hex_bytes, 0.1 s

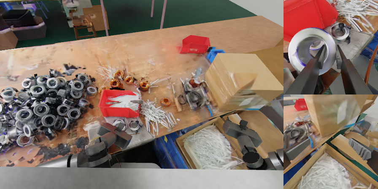R 564 686 342, 40 48 78, 89 0 -46, 78. L -75 710 293, 21 80 56, 89 8 -45, 17. Base. Camera 809, 3 80 60, 100 -4 0

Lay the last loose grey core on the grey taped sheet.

8008008008008008000007D287283D7C77EC834FFF800800800
